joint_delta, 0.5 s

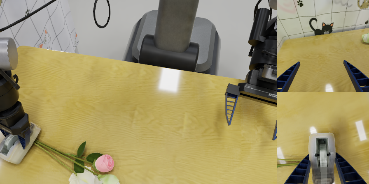R joints -43 -55 49 -67 -63 54 -54, 467 -366 37, 30 -2 -95, -27 -96 -7, 49. L joints 33 15 -9 -113 -62 -4 22, 337 226 121, 95 -15 -28, -15 -99 -1, 102. Camera 640 7 715, -50 -11 -86, -21 98 0

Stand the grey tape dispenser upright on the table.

R522434491322554564651459
